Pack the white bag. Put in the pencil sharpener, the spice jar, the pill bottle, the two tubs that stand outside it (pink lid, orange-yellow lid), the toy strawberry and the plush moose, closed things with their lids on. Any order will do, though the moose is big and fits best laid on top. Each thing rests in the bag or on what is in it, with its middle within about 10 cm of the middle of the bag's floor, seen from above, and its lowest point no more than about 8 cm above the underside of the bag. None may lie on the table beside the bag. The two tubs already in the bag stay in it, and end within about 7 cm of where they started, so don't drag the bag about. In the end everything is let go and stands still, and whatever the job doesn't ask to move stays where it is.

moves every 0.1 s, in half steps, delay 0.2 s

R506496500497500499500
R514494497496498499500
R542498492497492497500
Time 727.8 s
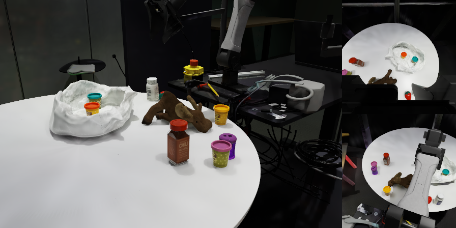C523 R488545509437566459444499583074

R571504486500488494500
R602526464499480496500
R623554450499474496500
R636602448501474491500
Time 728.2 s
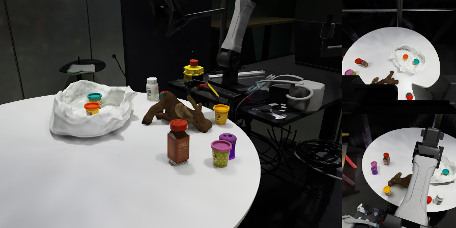C523 R495539504437560451438500579074

R634622446502476493500
R633630445502476493500
R633628443501478496500
R619626447501482496500
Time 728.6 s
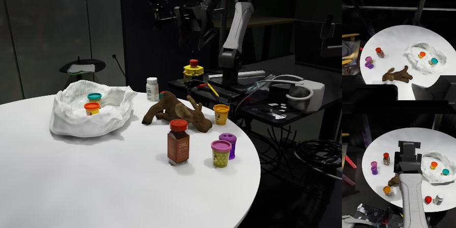C523 R521554494452562438422502563074

R607630453503484497500
R571620474506494498500
R545614489508498497500
R516588505510504499500
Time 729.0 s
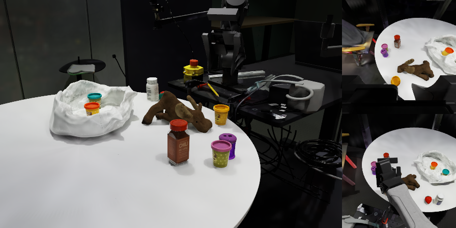C523 R542572486464564432412502548074

R503566516511506501500
R499546515509506501500
R501542516511504501500
R500542519513502500500
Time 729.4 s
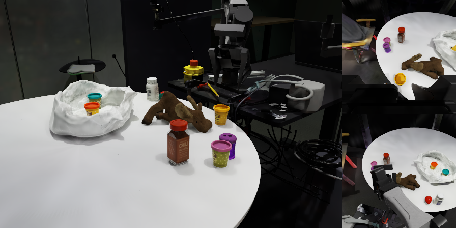C523 R543578485464564432413502549074

R501544521513502500500
R501544523513502500500
R501544523515502499500
R503540520514502497500
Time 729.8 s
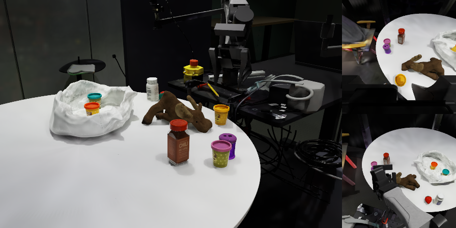C523 R543579485463564432413502549074

R503524514508502499500
R501510508
R500504506
hold
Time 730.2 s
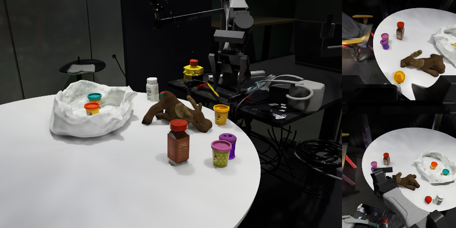C523 R544584487463567436413500550074

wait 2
R496500480494498500500
R490502459485498501500
R476526436485498501500
R467550420488498502500
R471558440494496500500
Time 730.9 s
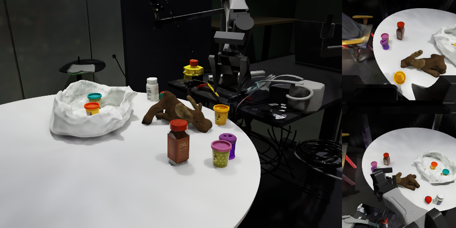C523 R543586484462566435414501551074

R484552459496494501500
R494526477496492499500
R498514482496492501500
R497504486496492501500
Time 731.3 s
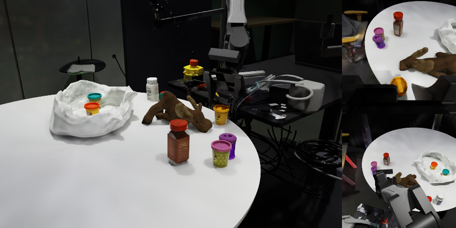C523 R539597481461568438415499553074

R499502490498492501500
R499500490500494500500
R499500492500494500500
R499500492500494500500
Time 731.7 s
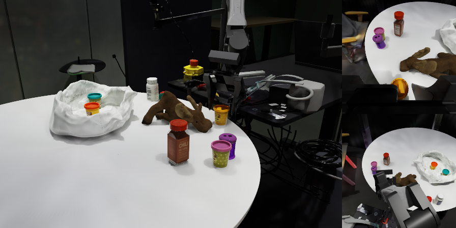C523 R539598480461568437415500552074

R499500492500494500500
R499500492
R499496490
R499494492
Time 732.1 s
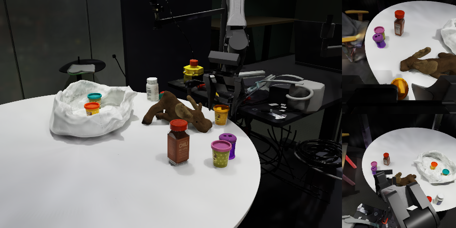C523 R539598480462568438414499551074

R499494492
R499494492
R500494494
R498496494
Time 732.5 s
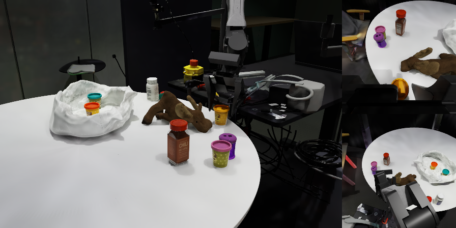C523 R539598480463568437413499550074

R499496496
R499496496
R499494496
R499496496
R499496496
R499496496
R499496496
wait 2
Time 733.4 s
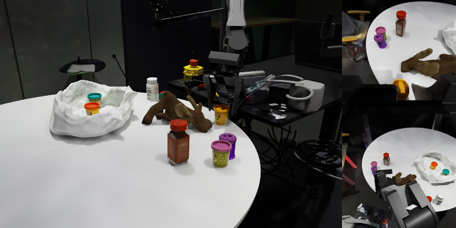C523 R539598479463568436413500550074

hold
hold
R501502502500500500460
R501502502500500500460
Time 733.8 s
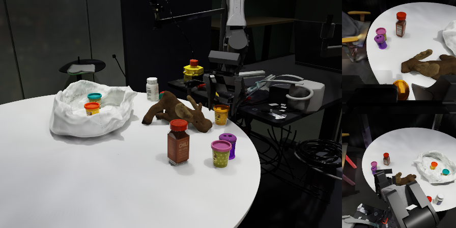C523 R539598479463568436413500550074

R501502502500500500460
R501502502500500500460
R501502502500500500460
R501502502500500500460
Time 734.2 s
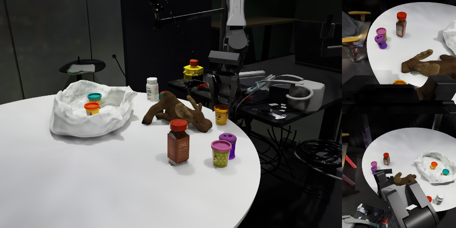C523 R539598478463568436413500550047

R500486500
R499472496497500499490
R499440496
R499408498
R492376501
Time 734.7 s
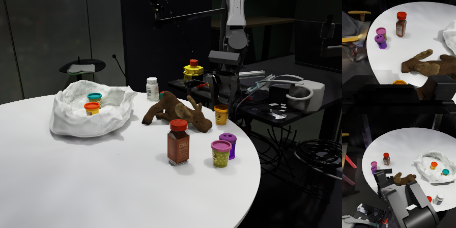C523 R539596479463568437413500550047

R486364509498502501490
R453372524504506501490
R428386537513510500490
R390420543516516499490
